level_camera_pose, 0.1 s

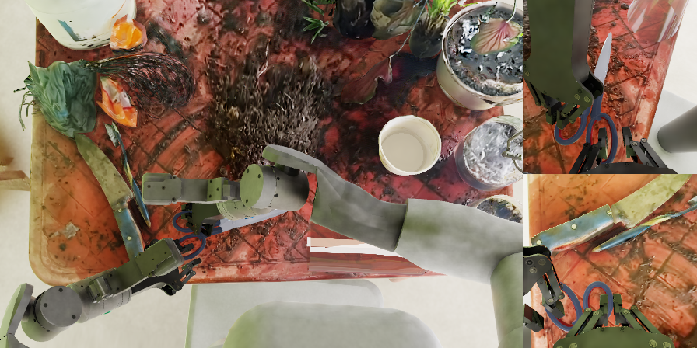R -123 1071 156, -56 83 0, 1 1 100, 7. L -115 1070 84, 67 64 36, 48 0 -88, 19. Camera 1108, 0 98 20, 100 0 0
R469768289444583500501501600007 L471767271567564536548500412019

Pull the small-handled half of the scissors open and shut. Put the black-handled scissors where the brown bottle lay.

R469768289444583500501501600000 L471764271569564536546500411020
